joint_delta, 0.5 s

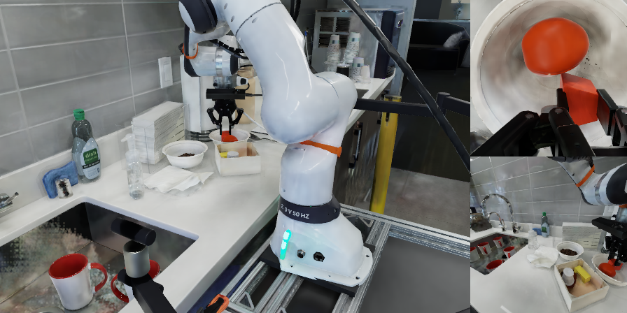R joints -7 41 -40 -101 34 129 -2, 484 -434 63, -1 2 -100, 88 48 0, 30. Camera -239 672 526, 48 -78 -39, -85 -52 0

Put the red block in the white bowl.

R495507509493506528481470
